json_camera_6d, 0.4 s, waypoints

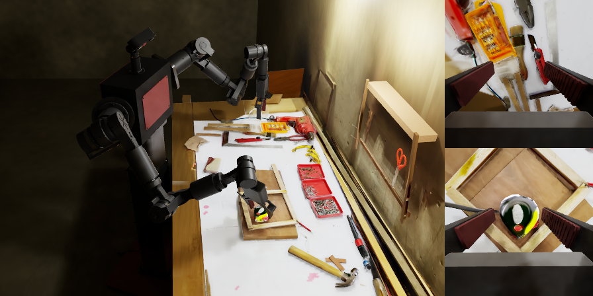R 162 263 1769, 23 60 77, 78 36 -52, 84. L 207 -176 2286, 1 84 54, -34 51 -79, 86. Camera 1265, 0 -83 -56
{"right": {"position": [0.162, 0.263, 1.769], "rotation": [0.586, -0.716, 0.379, 0.776, 0.361, -0.517], "gripper": 0.084}, "left": {"position": [0.207, -0.176, 2.286], "rotation": [0.941, 0.174, -0.289, -0.337, 0.515, -0.788], "gripper": 0.086}}

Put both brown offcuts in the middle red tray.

{"right": {"position": [0.161, 0.223, 1.741], "rotation": [0.587, -0.715, 0.380, 0.775, 0.362, -0.518], "gripper": 0.085}, "left": {"position": [0.207, -0.176, 2.286], "rotation": [0.941, 0.174, -0.289, -0.337, 0.515, -0.788], "gripper": 0.086}}
